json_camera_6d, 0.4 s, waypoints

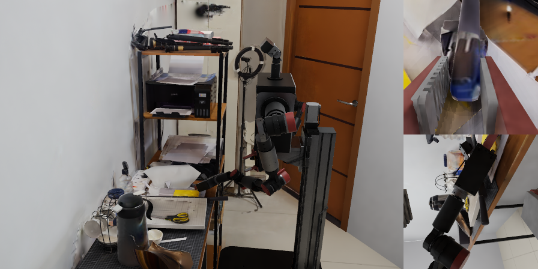R 243 163 2134, -87 32 -37, 15 90 41, 70. L -19 283 2109, -61 31 73, 68 -25 68, 19. Camera 1005, 0 -94 -34
{"right": {"position": [0.243, 0.163, 2.134], "rotation": [-0.463, -0.306, 0.832, 0.152, 0.897, 0.415], "gripper": 0.070}, "left": {"position": [-0.019, 0.283, 2.109], "rotation": [-0.394, -0.917, 0.059, 0.685, -0.251, 0.684], "gripper": 0.019}}

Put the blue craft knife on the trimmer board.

{"right": {"position": [0.243, 0.163, 2.134], "rotation": [-0.463, -0.306, 0.832, 0.153, 0.897, 0.415], "gripper": 0.070}, "left": {"position": [0.060, 0.254, 2.095], "rotation": [-0.349, -0.937, 0.005, 0.685, -0.252, 0.683], "gripper": 0.000}}
